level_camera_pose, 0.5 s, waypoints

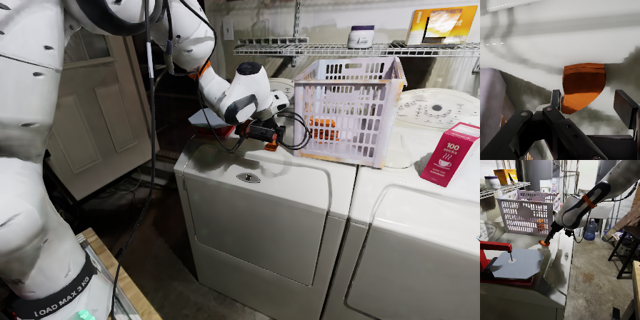R 103 415 810, 25 87 44, -86 -1 51, 59. Camera 449, -2 52 85, 100 4 0
R526604452525587544414499551059

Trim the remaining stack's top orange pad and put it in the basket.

R526607453527585545414500551059
